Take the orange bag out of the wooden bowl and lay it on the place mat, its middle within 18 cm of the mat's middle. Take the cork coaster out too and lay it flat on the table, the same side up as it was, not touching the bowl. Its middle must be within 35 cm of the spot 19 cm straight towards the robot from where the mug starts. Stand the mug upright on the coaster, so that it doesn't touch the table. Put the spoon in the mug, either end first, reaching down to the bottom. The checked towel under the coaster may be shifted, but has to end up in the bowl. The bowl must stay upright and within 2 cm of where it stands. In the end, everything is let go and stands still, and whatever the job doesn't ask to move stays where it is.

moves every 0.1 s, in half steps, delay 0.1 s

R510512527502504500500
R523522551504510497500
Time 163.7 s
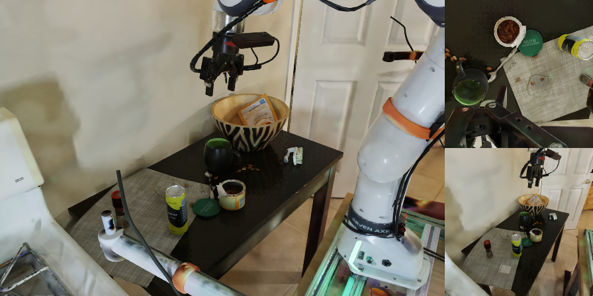C531 R496604488489599490434485426088e598521421

R530532574504514497500
R537540591506516497500
R540544597508516497500
R540544595508514497500
R539542593510514496500
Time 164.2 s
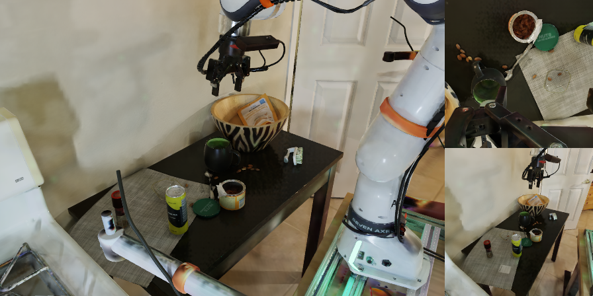C531 R501610500489599492428487432088e595521424

R539540593510514496500
R537538591510512496500
R539538593508514497500
R538538595507514495500
R538538595507512495500
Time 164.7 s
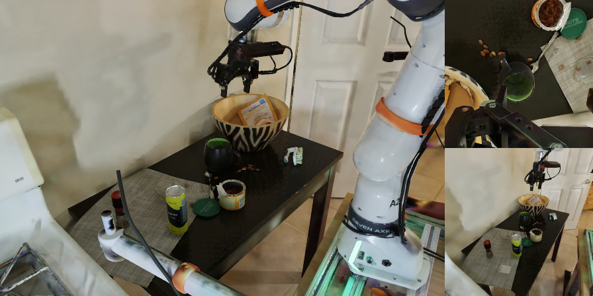C531 R508617515490599497421490439088e591521429

R536536597507512495500
R535536600509512494500
R535534600509512494500
R535536602509514494500
R535536602507514495500
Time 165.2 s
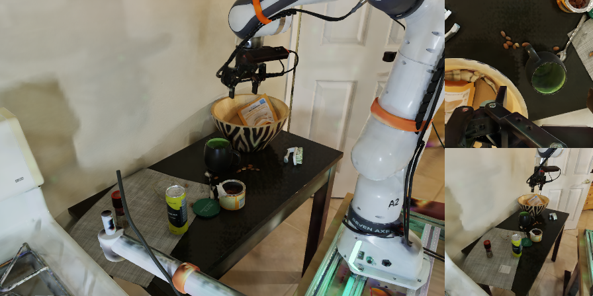C531 R515624530493600501416494447088e586522435

R535534602507514495500
R537536601507514495500
R537536601507514495500
R535536602507514495500
R535536602507514495500
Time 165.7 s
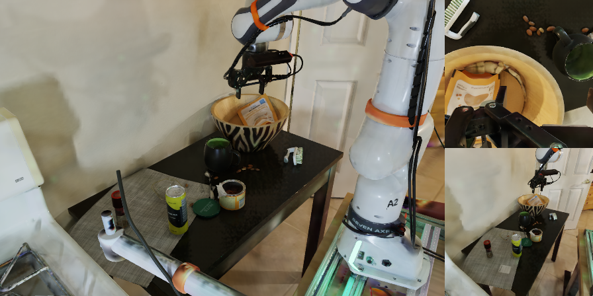C531 R522631546495600505411498455088e580524444

R535536602507514495500
R533536600508514497500
R533536600508516497500
R531536602508516497500
R531536600508516499500
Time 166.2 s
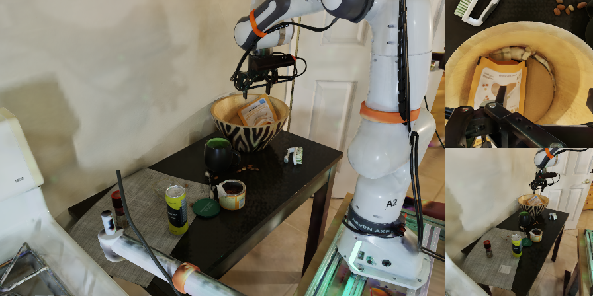C531 R529638561499600509407502463088e574529453

R529538601506518499500
R529538601506518499500
R526536595506518499500
R517526576506514499500
R513522567504512499500
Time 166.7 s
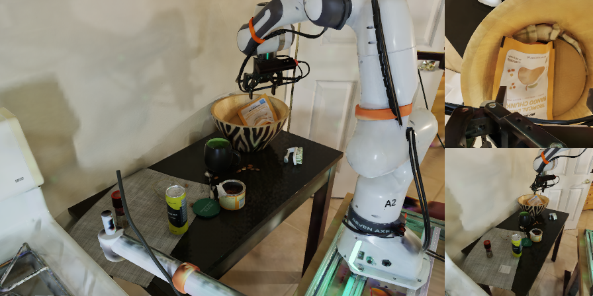C531 R536645576502599512404505471088e569535462

R510518559504512501500
R509514555504512501500
R510514549504510501500
R509512543504510501500
R506510538504508501500
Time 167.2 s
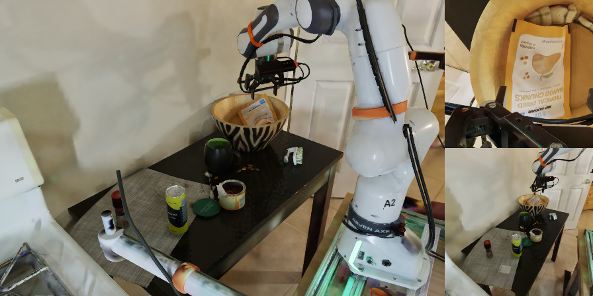C531 R539648584504599513403507476088e566539468

R505508534502508502500
R505506532502506502500
R505506532502506502500
R507506529502506502500
R504504524502506502500
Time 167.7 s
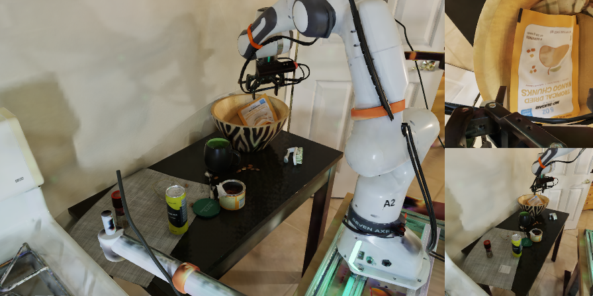C531 R540650588505599514403508478088e565542471

R503502518502506502500
R500500514
R498498512
R500498510
R500498510
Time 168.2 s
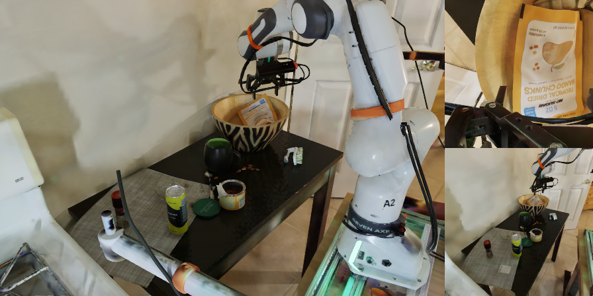C531 R540650590505599515402508479088e565543472

R499500508
R499500506
R499502504
R500500502
hold
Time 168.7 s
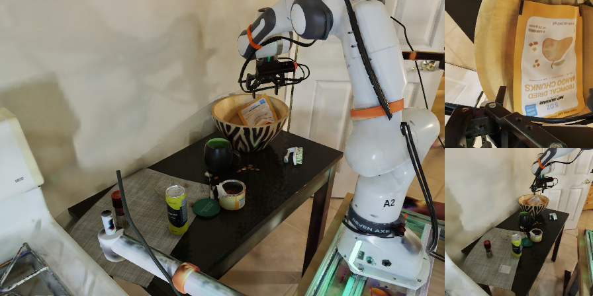C531 R540650591505599515402507481088e564543473

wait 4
R500530500
R502560502
R502562500498502500500
R504580499
R502588498
R500568498500500502500
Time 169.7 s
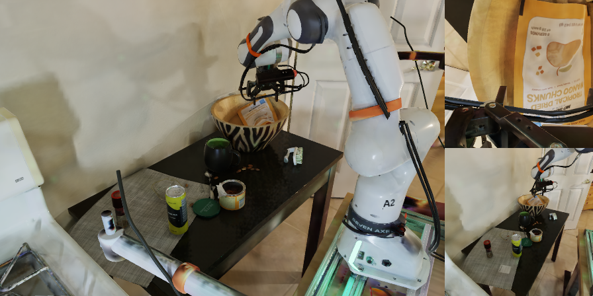C531 R541659592505599515402508483088e563546475

R500560498
R498550498
R494546499
R492546499499496506500
R481530495497494517500
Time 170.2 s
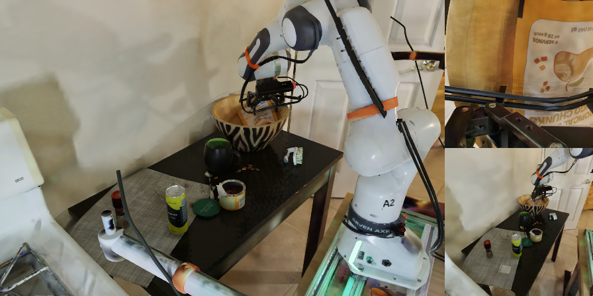C531 R541670593505599515402507484088e561551479

R474514492494490527500
R469488487492486538500
R467466481491482546500
R474448476490480550474
R481434471490478552474
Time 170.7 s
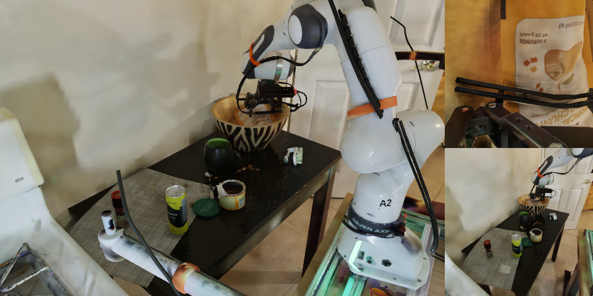C531 R536672593485598512403488481086e567552482

R488434463489478546461
R485436460491480542471
R486446462492482528463
R488456461494486515473
R492468465495488507466
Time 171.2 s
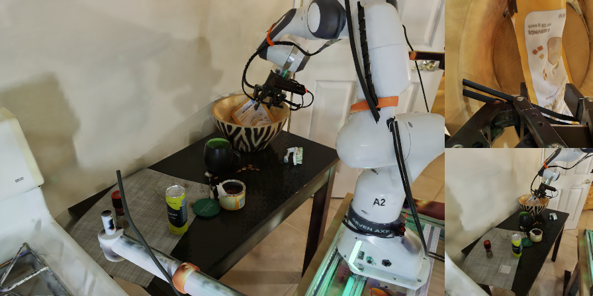C531 R536664592461592507410464476041e577549483

R495476466497490505475
R499482468497490505472
R506490473496492503480
R506496475496494503484
R502494475496494503485
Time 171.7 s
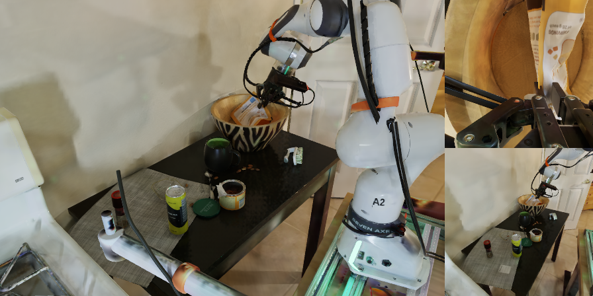C531 R537661591459591506411462474015e579547482

R504452465496494503486
R509410454496494503490
R513370443496494503490
R520344434496496501488
R524336425496496499490
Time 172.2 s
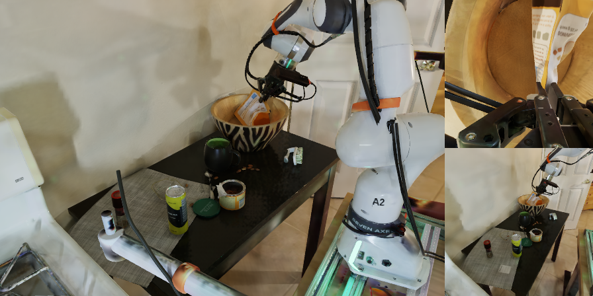C531 R537652591457590506412461473011e580543479

R527340419493496497490
R523390427493496495490
R518440438493498495490
R514482451493498495490
R511506458493496493490
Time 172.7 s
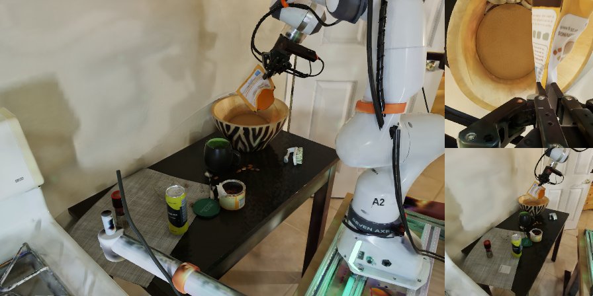C531 R539628585456589507413459472011e583534467

R510510464493496493490
R511504468495496495490
R506496473495498497490
R505492479
R502490488
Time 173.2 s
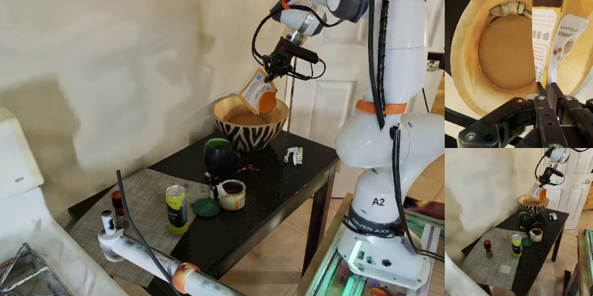C531 R540630582458591504412460472010e583533466

R501492494
hold
hold
R500504502
R499504504
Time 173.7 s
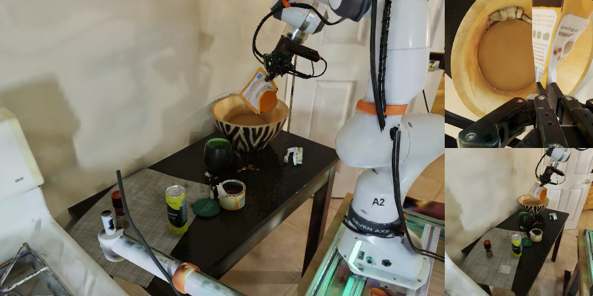C531 R541628580458591504412461472010e583532464

R499504504
R499502504
R499502504
R499502504
R497502505
R497502505
R499502504
R499502506
R499502506
R499502506
R499502506
R499500506
R499498506
R499498504
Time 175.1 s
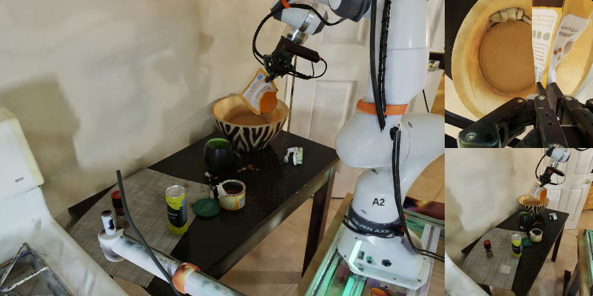C531 R541629580458591503412461473010e583532464

R499498504
hold
hold
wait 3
R475500482500504500490
R451500463500510500490
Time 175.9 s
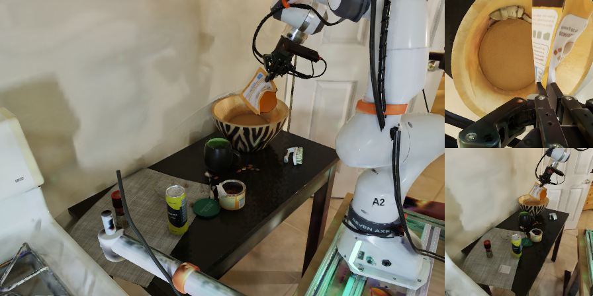C531 R540629580458591504412461472010e583532464

R430500447498516500490
R443498449500514500490
R443494438500514502490
R445490434500516502490
R439490425500520502490
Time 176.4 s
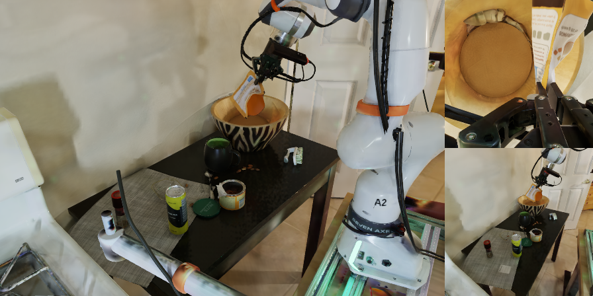C531 R529630576459591505411461478010e580531461

R453490437500516502490
R448492431500516502490
R446492430501518504490
R439492425501520504490
R455492436500516502490
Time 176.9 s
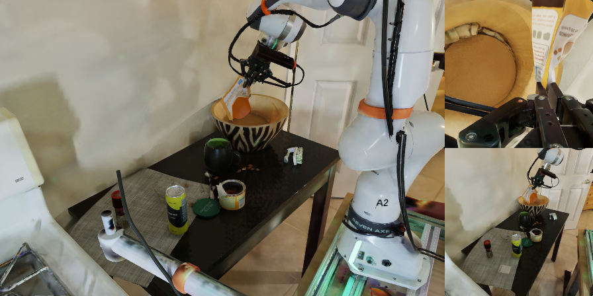C531 R518629567459591508409460486010e579529456

R453492435500516502490
R451492433500518502490
R442494428500520502490
R435496422500520502490
R432498418502520500490
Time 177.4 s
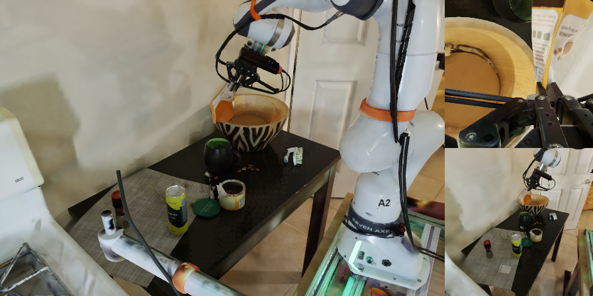C531 R505629558458590511409458495010e578527450

R436498419502520500490
R441500423502520498490
R443502424502520498490
R443504426502520500490
R441506426502520500490
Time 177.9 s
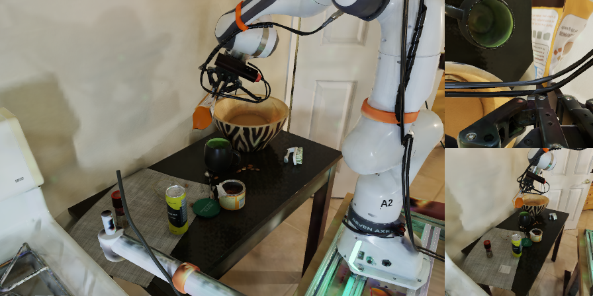C531 R489630546459590514410458506010e575526446

R441508426502520500490
R442508428502520500490
R442510430500520500490
R440512433500518500490
R439516435500518500490
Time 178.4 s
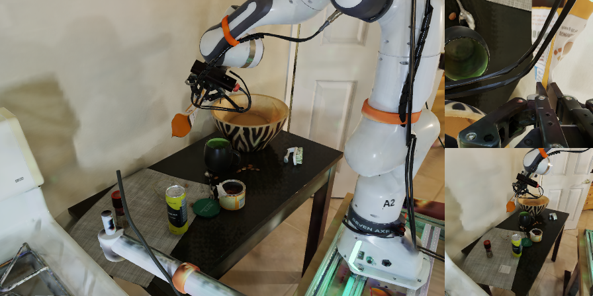C531 R476632534460590518411457517010e573526444

R458514454502514500490
R454520455502514500490
R450522455502516500490
R441526447500516502490
R452520457500512502490
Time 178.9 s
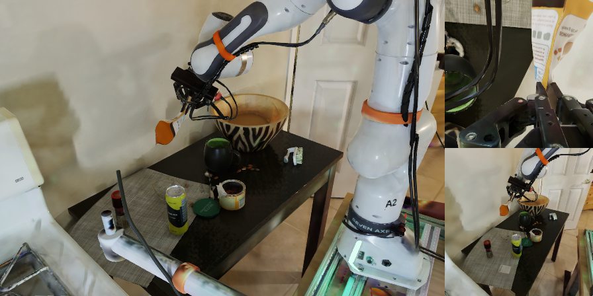C531 R465634525463590521413458525010e569527443

R449520458500512502490
R443520461502514502490
R432522458502516502490
R446518466500512502490
R442522465500514502490
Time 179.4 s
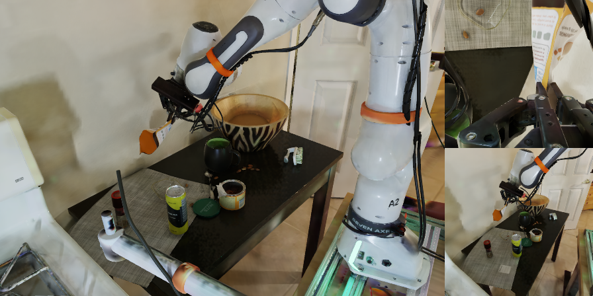C531 R454638515464590524415458532010e564528444

R440524465501514504490
R430528459501516504490
R444522467501512504490
R441524463500512502490
R437524464500514502490
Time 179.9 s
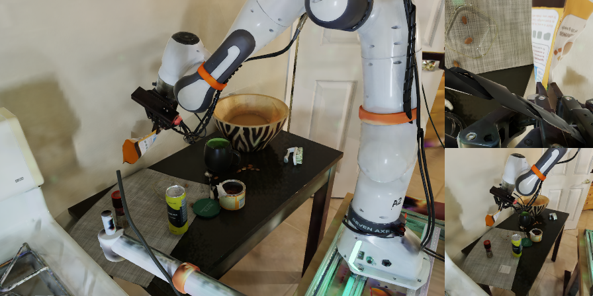C531 R444643507465590526418458539010e557532444

R430526459500516502490
R446522468500512502490
R446524466500514500490
R444526465500516498490
R434528458500518498490
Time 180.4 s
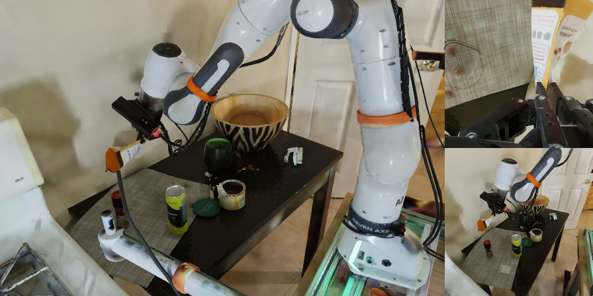C531 R433647499465590528423456546010e550536443

R450522468502512498490
R448528466502514498490
R447536470502516498490
R449536472502516498490
R447552472502512498490
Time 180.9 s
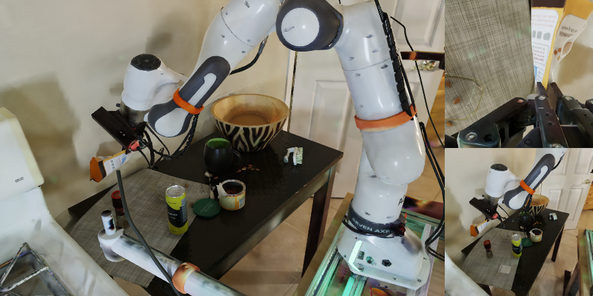C531 R422652491467590530427456552010e541541441

R447566476501508496490
R464554488501506496490
R469564495
R471570499
R478554502
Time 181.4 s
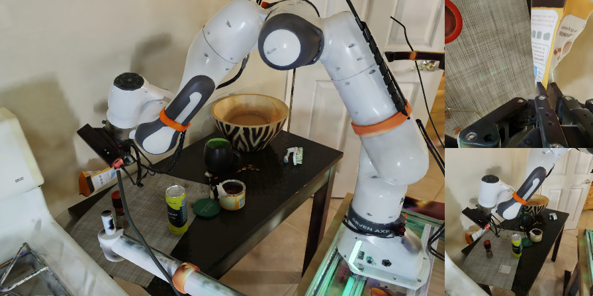C531 R414662486469590531429457555010e532549439

R484546503
R488538504
R500530502502500502527
R508528499503500504527
R515532495503500504540
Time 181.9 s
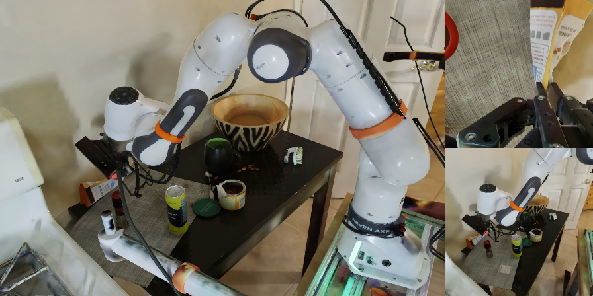C531 R413671487471590531428458556016e528554439

R523538492500500502534
R529548489500500502540
R531554489498500502534
R529562491500500502540
R525562492498500502532
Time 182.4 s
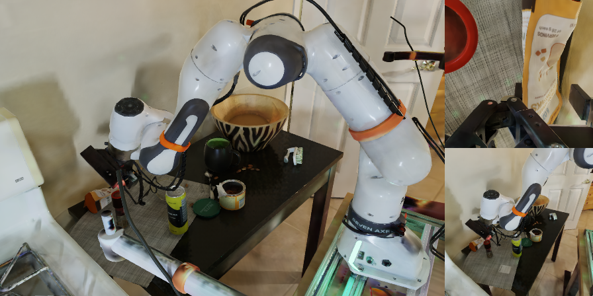C531 R415678486470590532429457555061e526557439

R521556493500500502522
R517548491498500502513
R515538492
R513532492
R513526494
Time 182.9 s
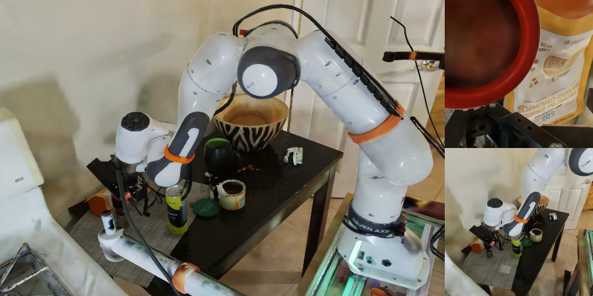C531 R417688486470590532429457555088e523561438

R511518494
R515510492
R518502489
R524498486
R526496486
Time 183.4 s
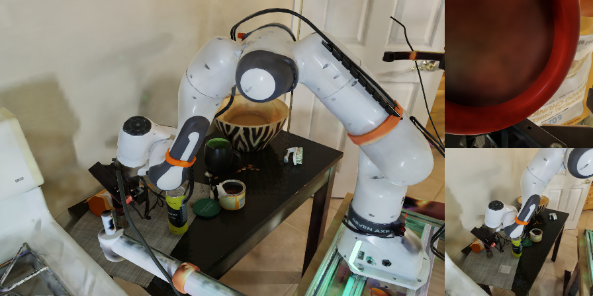C531 R418690485470590532429457555088e522562437

R524496486
R522494488
R521494491
R521492491
R521492491
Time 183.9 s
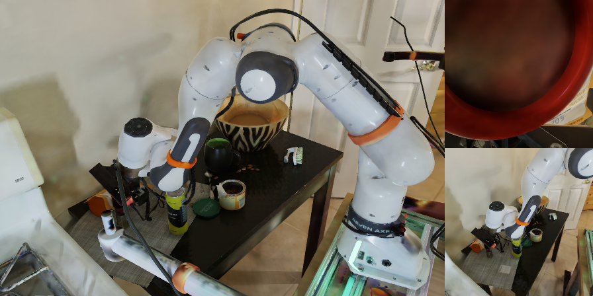C531 R418691485470590532429456555088e522562437

R521492491
R515492493
R510494496
R504496497
hold
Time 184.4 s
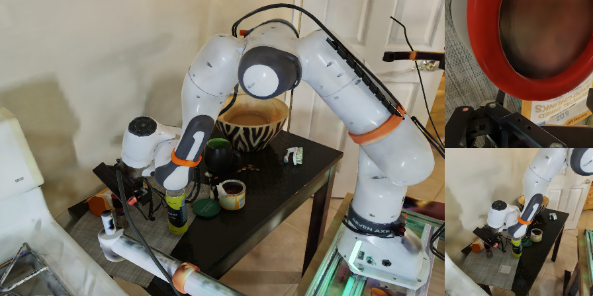C531 R421689484470590532429457556088e523560437

hold
R496504501
R496504503
R496504503
R496504503
R496504503
R496504503
R496504503
R496504503
R496504503
R496504503
R496504503
R496502501
R494500501
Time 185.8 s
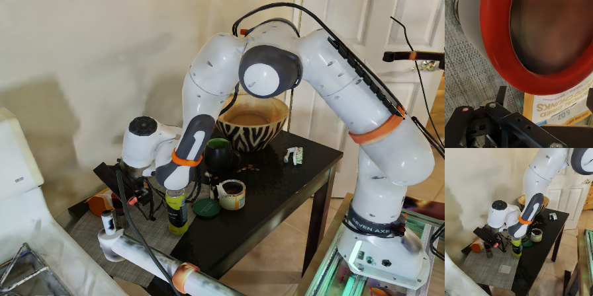C531 R422690483470590531429457556088e523560436

R494500501
hold
hold
hold
hold
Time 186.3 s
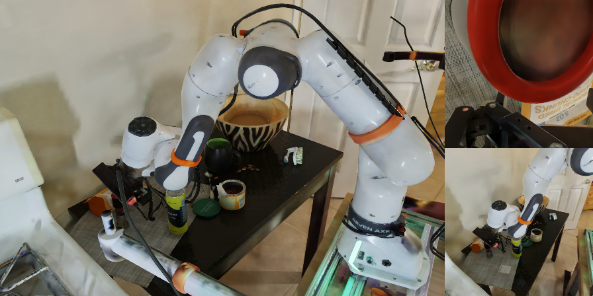C531 R421690484470590532429456556088e524559436

hold
R513474492
R526446484
R542410485
R560380484
R582362495
R602356506499498494500
R594394503501498492493
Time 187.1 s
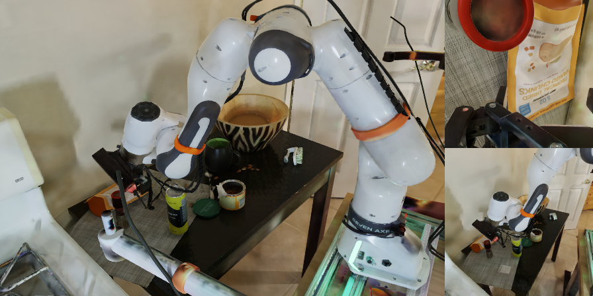C531 R423675484466589532431454556088e530551436

R600424514496490488493
R603450524493484485495
R603462534491480483500
R604468544489478484491
R602470544488476486491
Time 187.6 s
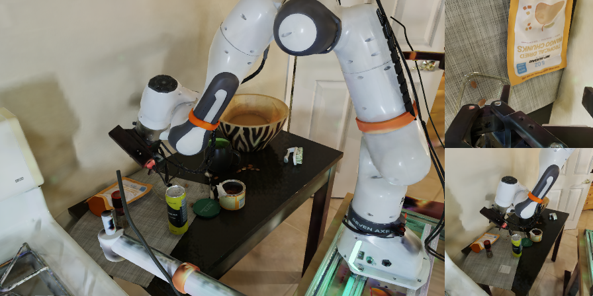C531 R435663491468590530427457553079e542540439

R604472540488474486495
R585478523490478487500
R584478521490478487492
R584478521488476488492
R590478528488474486493
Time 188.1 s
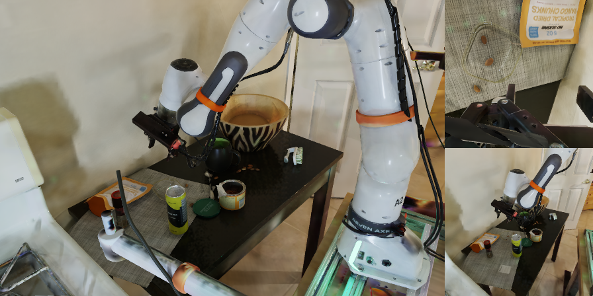C531 R448660502469593522419463546067e551536446

R579480522490478487500
R579478526490478487492
R581478523488476488492
R586478529486474488495
R572478521489478492500
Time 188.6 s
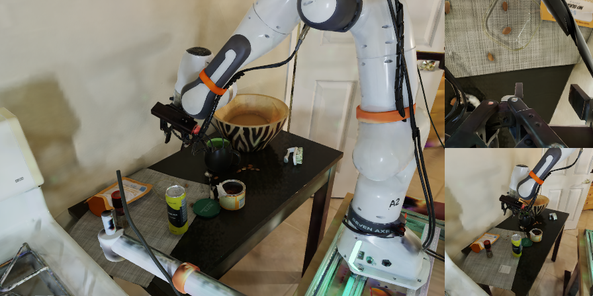C531 R459659512473595514413469538055e557534450

R573476523489478492492
R571476523488476490492
R576476528486474490494
R560476521489478492500
R561476525487478494492
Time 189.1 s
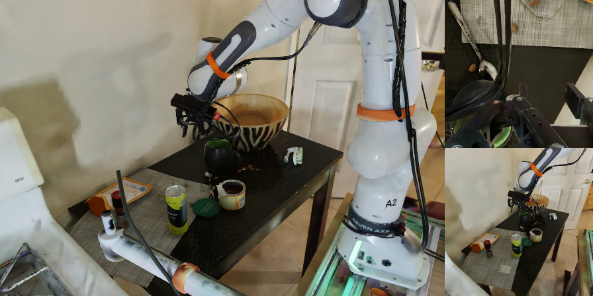C531 R472657522477597507408476530047e562532453

R563476526487476492492
R568474533485474492495
R557476525487478494500
R557476529487478494492
R560478531485476494492
